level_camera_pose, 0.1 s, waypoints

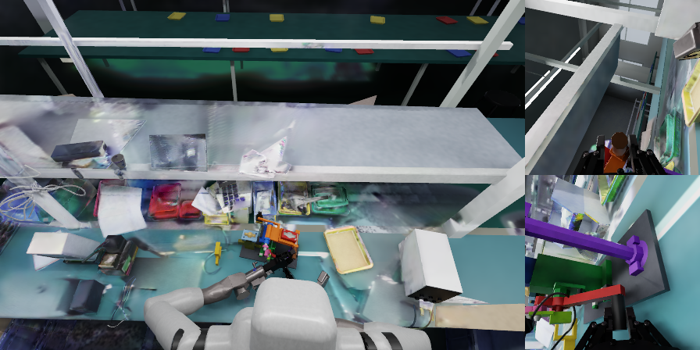R 116 1154 383, -41 29 86, 43 90 -10, 17. L 137 1007 396, 87 -28 40, 34 94 -7, 28. Camera 1192, 1 77 63, 100 -1 0
R529788346459529586543590490017 L534752349587472540534594493028

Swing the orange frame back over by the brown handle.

R532771345453498588496600500000 L516754339587472540534594493032
